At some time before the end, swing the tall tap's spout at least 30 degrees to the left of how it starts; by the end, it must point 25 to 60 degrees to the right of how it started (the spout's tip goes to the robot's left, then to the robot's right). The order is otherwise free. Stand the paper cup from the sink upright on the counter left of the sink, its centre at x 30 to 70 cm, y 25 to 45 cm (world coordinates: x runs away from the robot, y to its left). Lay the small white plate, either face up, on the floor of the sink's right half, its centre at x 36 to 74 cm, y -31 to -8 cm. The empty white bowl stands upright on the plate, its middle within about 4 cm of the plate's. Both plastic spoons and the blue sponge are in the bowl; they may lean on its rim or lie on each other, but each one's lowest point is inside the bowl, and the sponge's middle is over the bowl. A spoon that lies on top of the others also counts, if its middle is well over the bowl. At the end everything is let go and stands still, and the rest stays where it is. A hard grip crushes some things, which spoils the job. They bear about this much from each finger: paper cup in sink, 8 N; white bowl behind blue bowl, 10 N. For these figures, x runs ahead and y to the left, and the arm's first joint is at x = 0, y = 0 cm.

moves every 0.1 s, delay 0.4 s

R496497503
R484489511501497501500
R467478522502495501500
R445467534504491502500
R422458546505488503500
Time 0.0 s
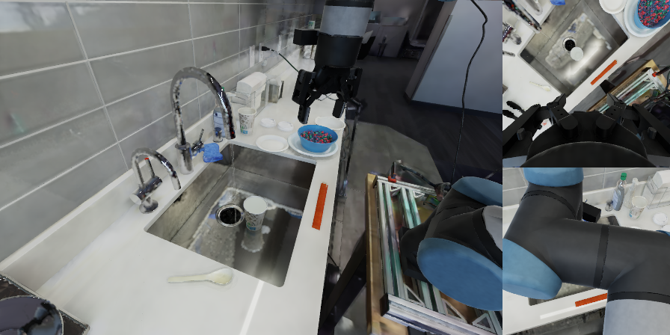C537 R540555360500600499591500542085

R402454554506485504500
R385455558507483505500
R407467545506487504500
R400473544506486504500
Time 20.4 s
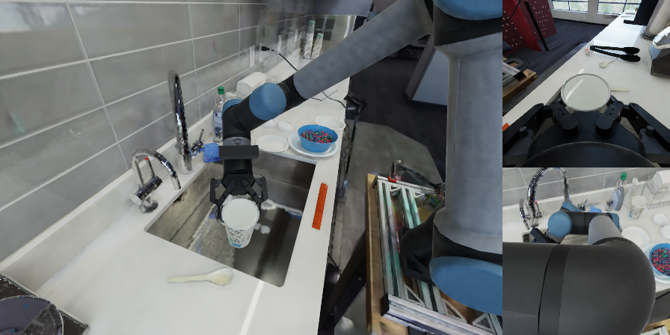C537 R499607329508561421401500490078

R501498498
hold
hold
R500502502
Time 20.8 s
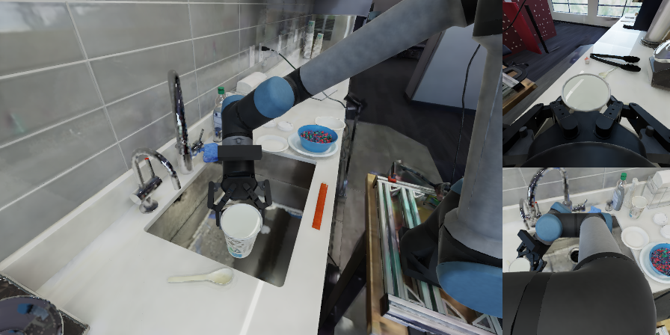C537 R499603322508561421401500490078

R500502502
R500502502
R500502502
R500501502
R500501501
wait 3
R500504477
R505512427497500500500
R516519379495499500500
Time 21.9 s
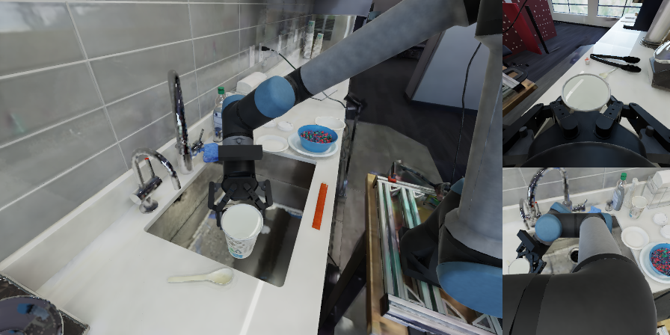C537 R500603322508561421401500490078

R516516389495499500500
R522513393495499499500
R518507427496499499500
R514503453
R508501473
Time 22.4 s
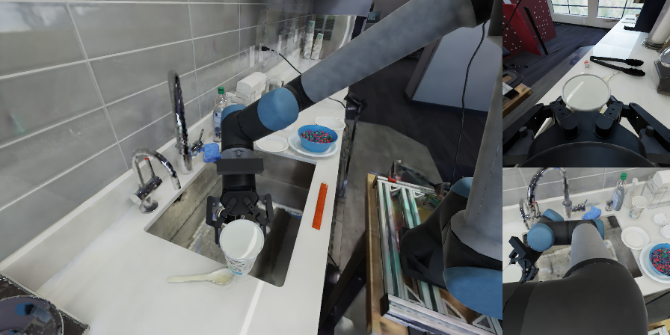C537 R500605309508559420401500490078

R505499486
R502499492
R501498496
R501498497
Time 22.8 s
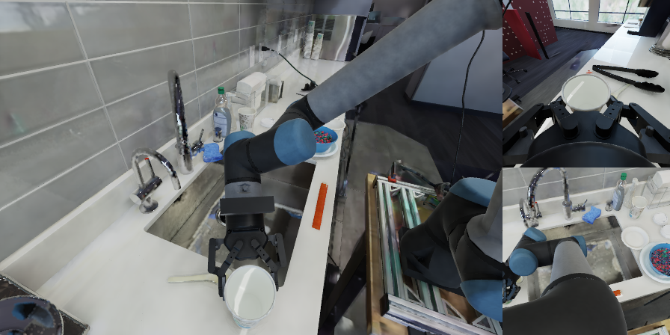C537 R505608288510556418401500489078

hold
hold
hold
hold
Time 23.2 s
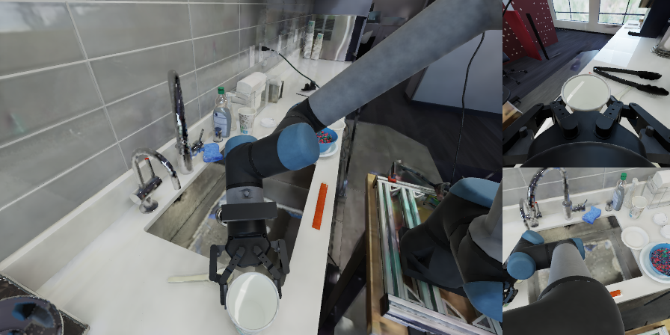C537 R505608287510556418401501489078

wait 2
R498508509
R497523523
R496530531
R497527527
R497520520
R498512512
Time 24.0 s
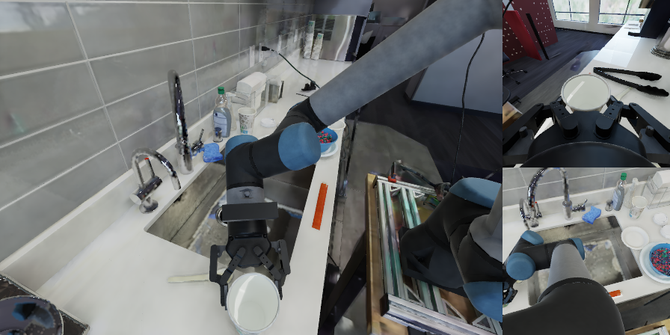C537 R506608287510556418401500488078

R499507507
R499504504
R499502503
R499502502
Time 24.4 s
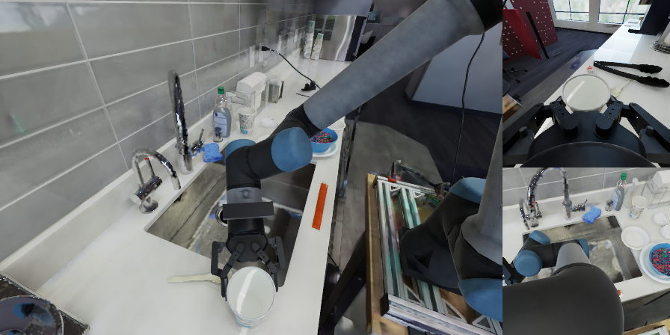C537 R505615293510556418401500489078

hold
hold
hold
hold
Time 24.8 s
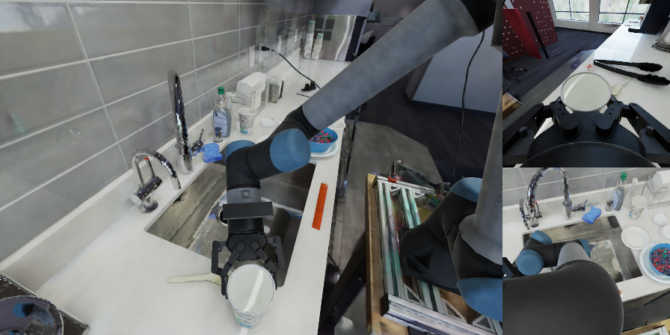C537 R505615294510556418401500489078

hold
R499499505500500500507
R499499511500500500507
R498499517500500500507
R498500519500500500507
R498500520
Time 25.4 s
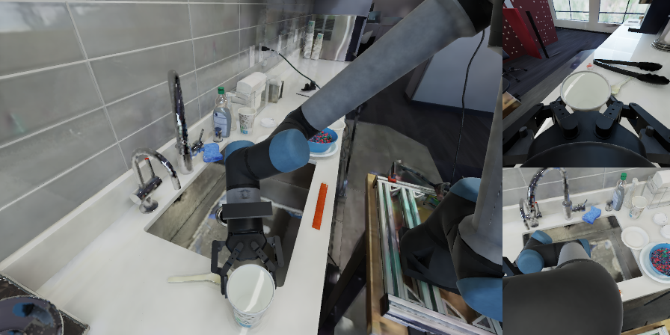C537 R505616294510556418401500489078

R499500518
R499495517
R499490515
R499485514
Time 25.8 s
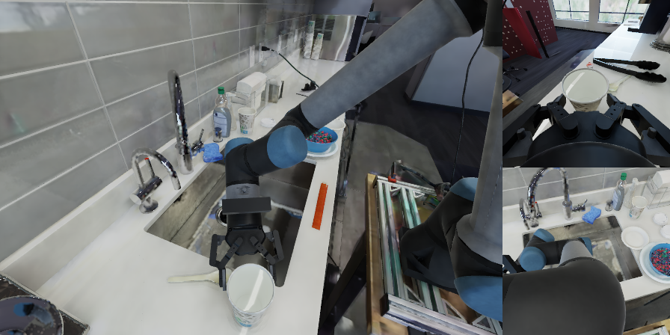C537 R504616298510556418401500489085

R499481514
R499479514
R499478514
R499483511
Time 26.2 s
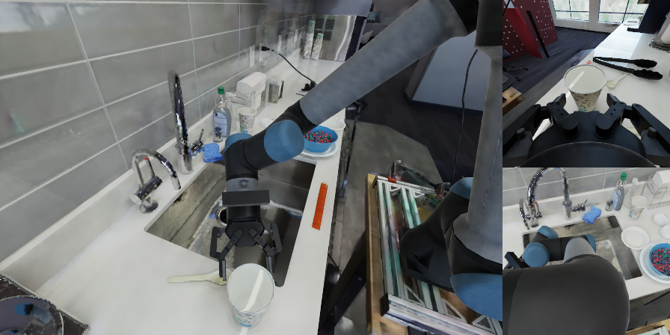C537 R504614302510556418401500489085

R499488507
R500492504
R500495502
R500497501
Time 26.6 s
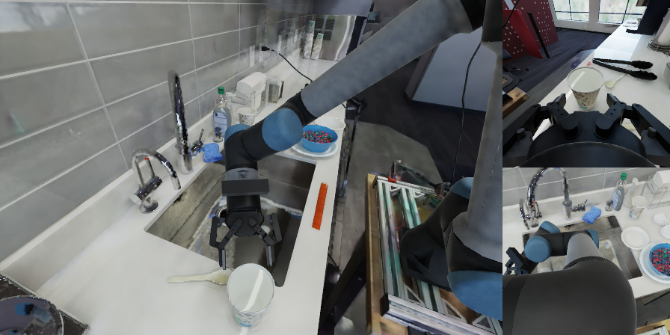C537 R503610305510556418401500489085

R500497500
R500498500
hold
hold
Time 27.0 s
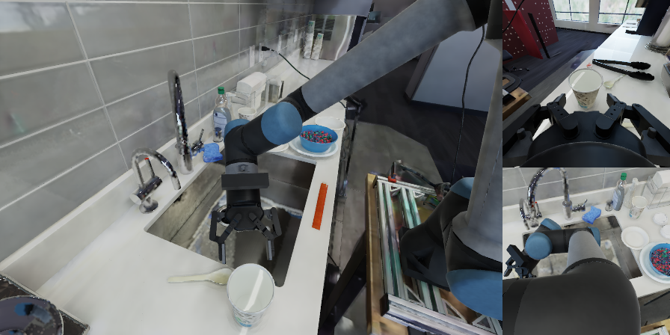C537 R503608306510556418401500489085

hold
hold
hold
R502504503502500499500
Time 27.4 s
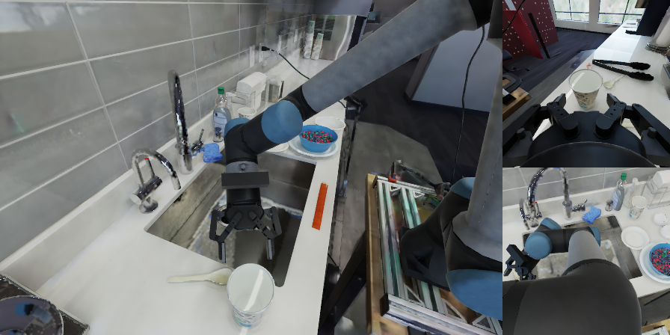C537 R503608306510556418401500489085

R506513513508501496500
R511526528517502491500
R517539547527504486500
R520549566536507482500
R521553582543511481500
R519551593547515481500
R517545595548518483500
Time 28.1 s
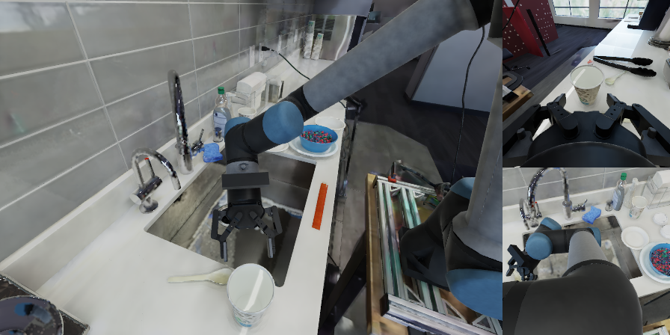C537 R504611309511561421401504489085

R514535588543519486500
R510525570534516490500
R507515547523512494500
R505509527513507497500
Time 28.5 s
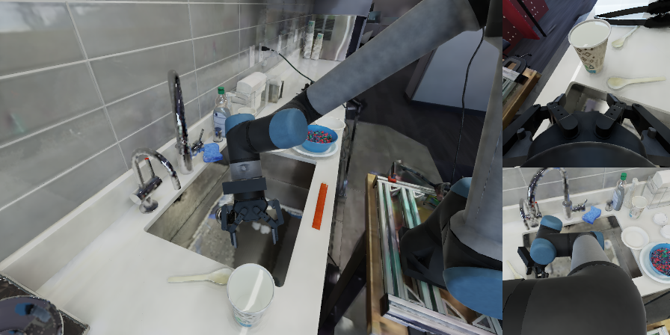C537 R509624330518584448403522503085

R503506513507504498500
R502504506503502499500
R502503502
R502503500
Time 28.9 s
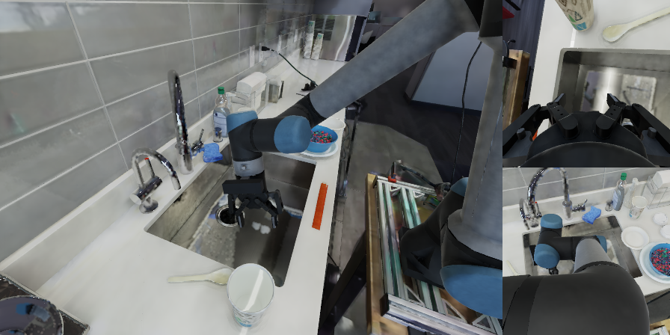C537 R511629346519594470406526522085

R502503499
R501502499
hold
hold
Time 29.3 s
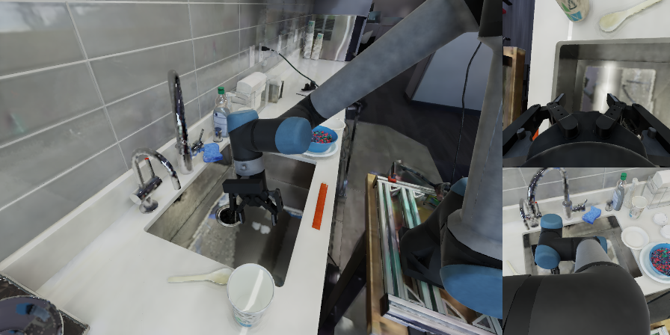C537 R512629348519594472406526524085

hold
hold
hold
R499501504501501500500
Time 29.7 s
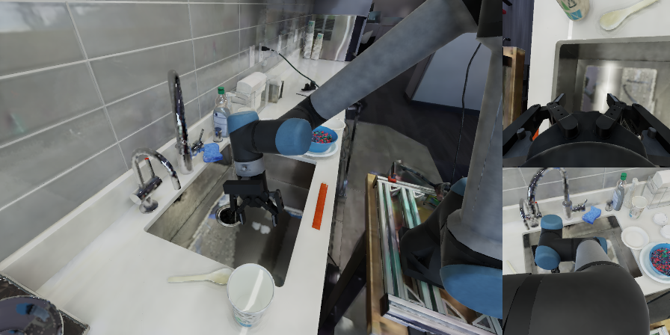C537 R512630348519594472407526524085

R497505514505504500500
R494511531512508499500
R490517552520514499500
R486522574528520499500
R484524594535527500500
R484523611541533502500
R485519625547539504500
R489513633551545507500
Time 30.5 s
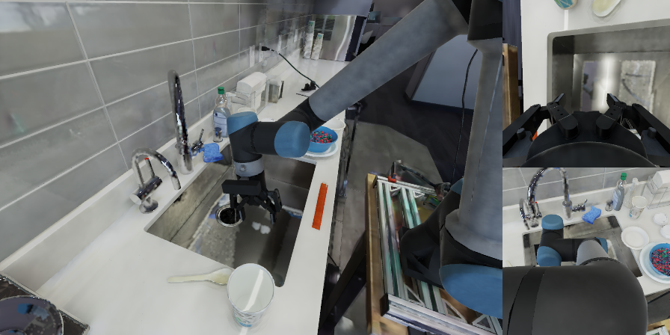C537 R511633356519596481409524534085

R493507604540536507500
R498501605542538510500
R504494604544540514500
R511488608548545517500
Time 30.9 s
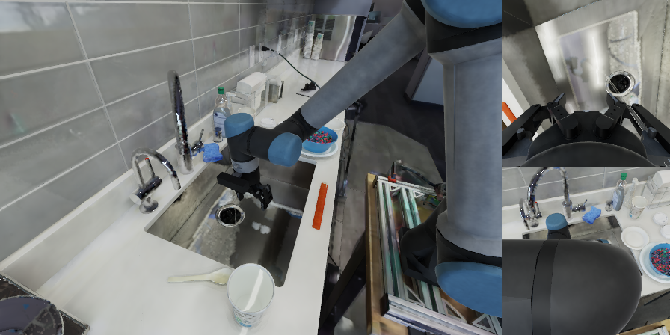C537 R507639383516598511423506564085

R519481608551548521500
R526476600552548524500
R531473587550546525500
R534473572546541525500
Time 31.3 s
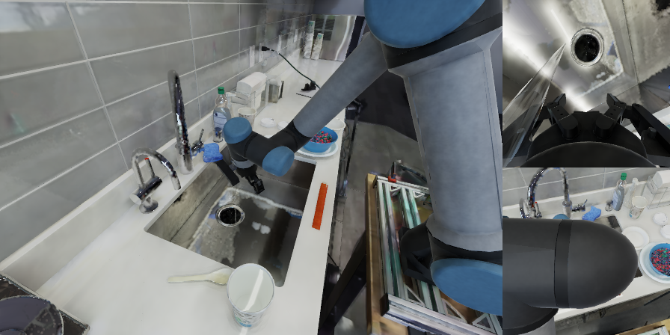C537 R506640408517590540449473581085

R534474556540536523500
R531478542533529519500
R524483528524521514500
R516489517516513509500
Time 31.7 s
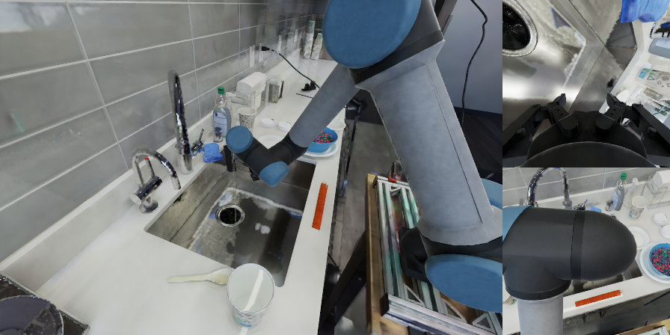C537 R512635432523570567490433574085

R509493510509507506500
R505496505505504503500
R502497503503502502500
R501498502
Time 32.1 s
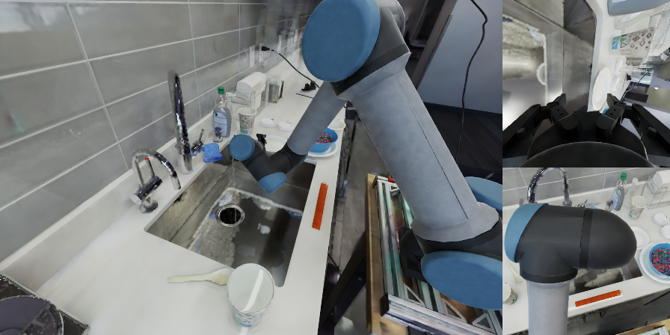C537 R519630441530556577516417554085

R500498502
hold
hold
hold
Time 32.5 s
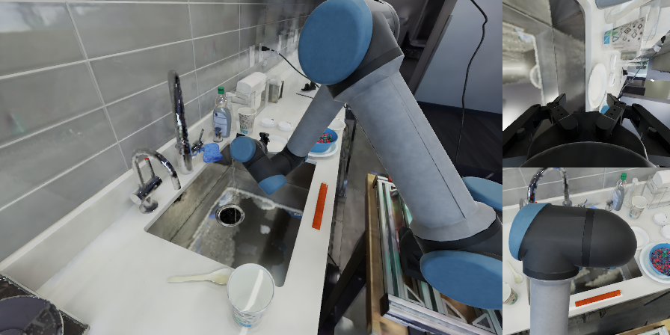C537 R521629442531553579519415550085

hold
hold
hold
R503506509
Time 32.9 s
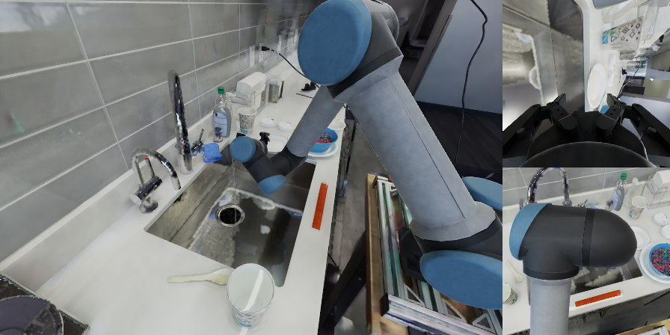C537 R521629443531553579520415549085

R510515525
R514519534
R512517530
R509512521
R505507512
R503504506
R501502503
hold
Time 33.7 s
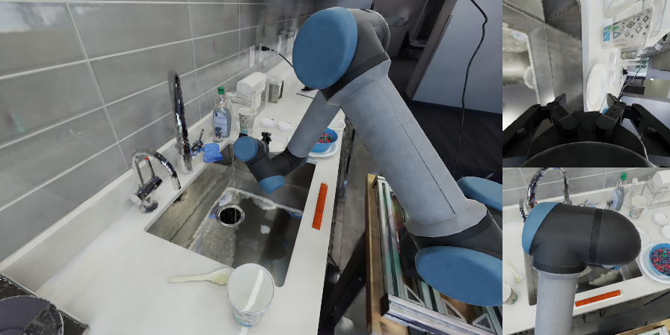C537 R523633450531553579520415549085

hold
hold
hold
hold
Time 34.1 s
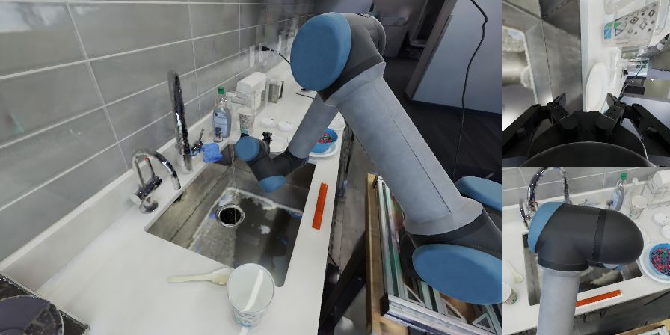C537 R524633452531553579520415549085

R500500499500500500460
R500500499500500500460
R500500499500500500460
hold
R500499499500500500460
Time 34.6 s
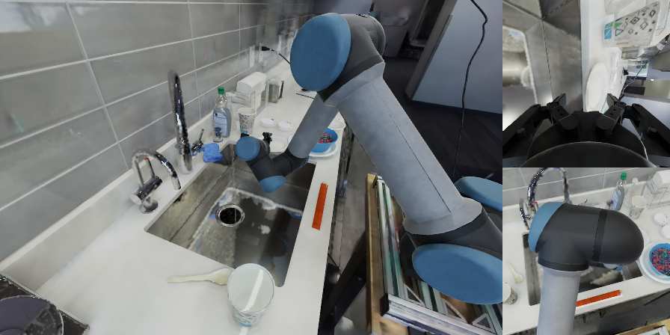C537 R524634452531553579520415549085

R500499499500500500460
R500499500500500500460
R500499500500500500460
R500499500500500500464
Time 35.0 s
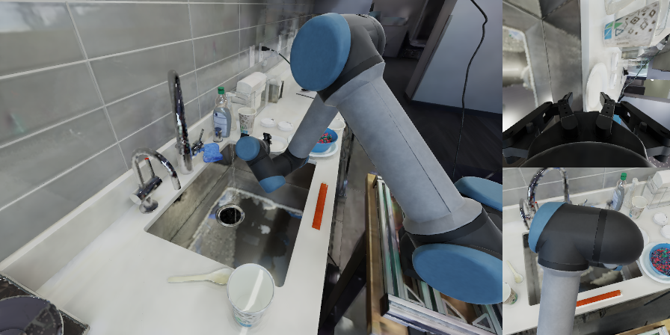C537 R524634452531553579520415549045

R500498500500500500478
R498498495500500500492
R496498491500500500494
R495499488500500500494
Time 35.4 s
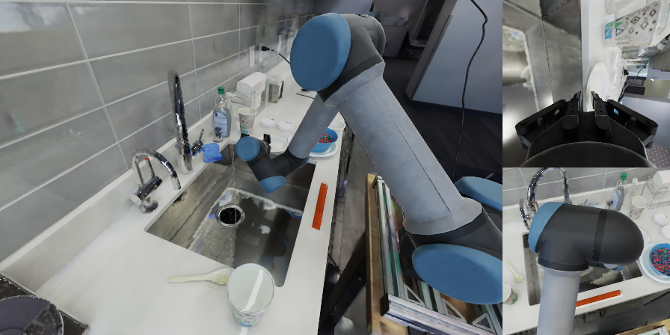C537 R524634452531553579520415549008

R494498486500500500494
R495498487
R494494487
R494490487
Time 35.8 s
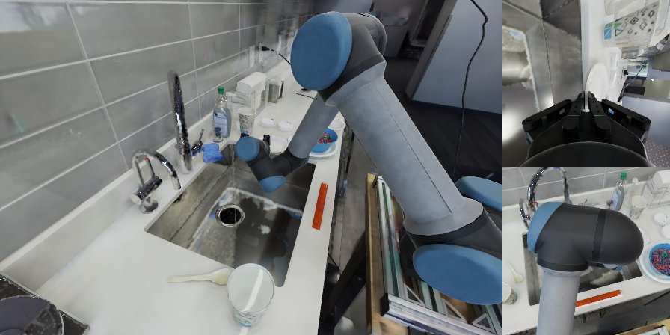C537 R524633450531553579520415549006

R494486486
R494484485
R494482485
R495485488
